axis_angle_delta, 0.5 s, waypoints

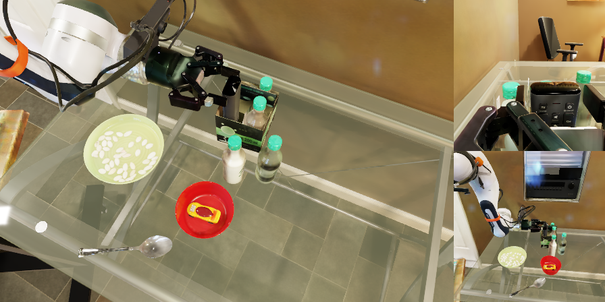R 668 178 181, 91 -41 0, -41 -91 0, 66. Camera 639 -186 633, 3 45 -89, 100 -7 0

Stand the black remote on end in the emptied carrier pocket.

position: -3.7 1.5 2.1; rotation: 0.41 0.88 -0.25 0.2; gripper: 6.6
